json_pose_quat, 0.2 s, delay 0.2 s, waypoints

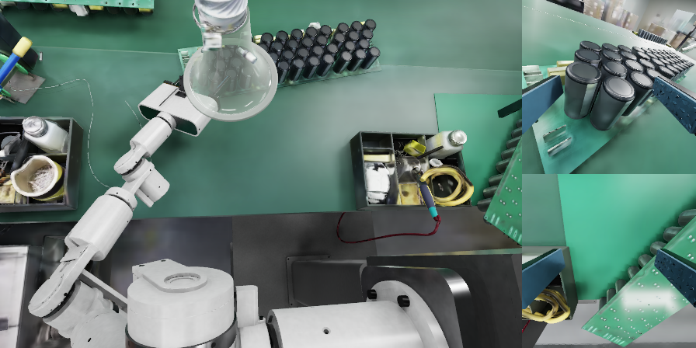R 414 -420 164, 2 -1 -100, -2 -100 1, 94. L 549 365 64, 80 -53 -28, -44 -84 33, 94. Camera 94 369 809, 25 -16 -96, -5 -99 15
{"right": {"position": [0.414, -0.420, 0.164], "rotation": [0.003, 1.000, -0.011, 0.009], "gripper": 0.094}, "left": {"position": [0.549, 0.365, 0.064], "rotation": [0.269, 0.793, -0.094, 0.538], "gripper": 0.094}}

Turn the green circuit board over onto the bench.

{"right": {"position": [0.413, -0.418, 0.163]}, "left": {"position": [0.546, 0.372, 0.061], "rotation": [0.273, 0.789, -0.137, 0.533]}}
